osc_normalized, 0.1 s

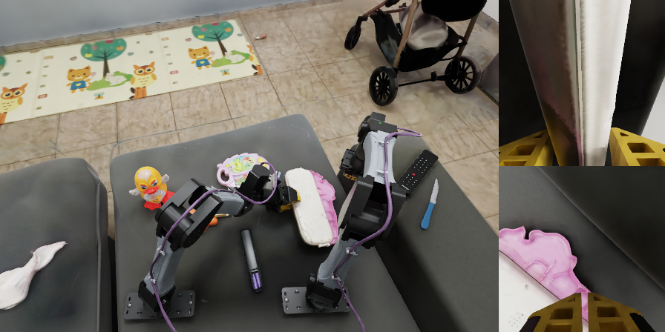R 352 -378 147, 6 -5 -100, -51 -86 1, 0. L 299 -194 69, 2 -92 -40, 3 -40 92, 36. Camera -109 -17 935, 54 -3 -84, -3 -100 1

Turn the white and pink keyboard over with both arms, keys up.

[0.000, 0.001, 0.002, 0.000, 0.000, 0.000, 1.00, 0.000, 0.000, 0.000, 0.000, 0.000, 0.000, 1.00]
